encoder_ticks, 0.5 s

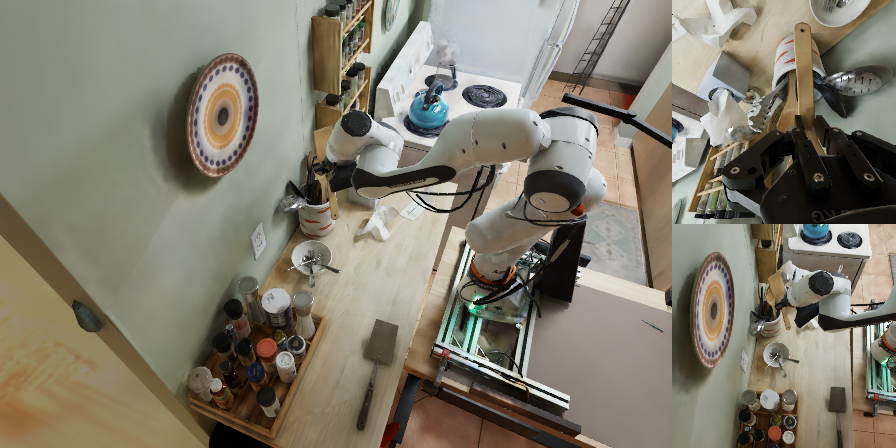R joints -44 -25 47 -138 -8 143 52, 541 -12 361, 37 -36 -86, 69 73 -1, 22. Camera 134 843 1193, 27 -60 -75, -91 -42 0
1552,1768,2578,478,1953,3677,2640,22

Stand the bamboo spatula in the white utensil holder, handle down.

1361,1725,2718,436,1781,3920,2754,0
